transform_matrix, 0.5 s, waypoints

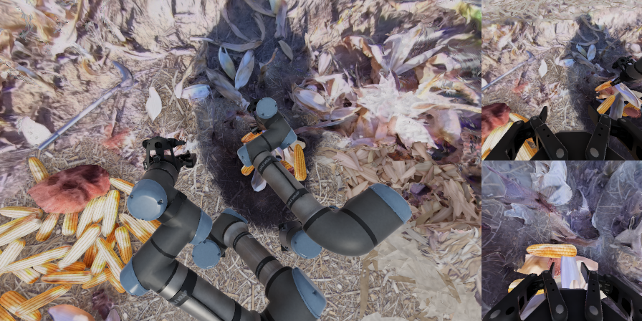R 543 -99 109, 6 -13 -99, 41 -90 15, 59. L 377 268 423, 51 1 -86, -2 -100 -3, 87. Camera 214 93 1144, 17 -6 -98, -8 -100 4
right matrix: 0.912 0.405 0.061 0.543 0.410 -0.903 -0.131 -0.099 0.002 0.145 -0.989 0.109; gripper: 0.059
left matrix: 0.862 -0.016 0.506 0.377 -0.027 -1.000 0.015 0.268 0.506 -0.026 -0.862 0.423; gripper: 0.087

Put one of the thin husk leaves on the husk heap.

right matrix: 0.912 0.407 0.053 0.543 0.410 -0.903 -0.131 -0.100 -0.006 0.141 -0.990 0.104; gripper: 0.050
